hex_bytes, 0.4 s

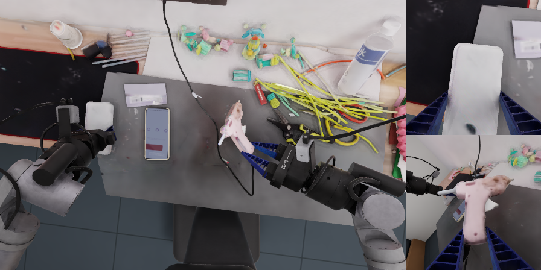R 89 583 -33, -86 27 43, 50 59 63, 35. L -345 662 22, -9 88 47, 100 6 8, 79. Camera 699, -5 100 0, 100 5 0

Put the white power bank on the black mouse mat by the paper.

800800800800800800FFF7609B17B983B8077AAA2B
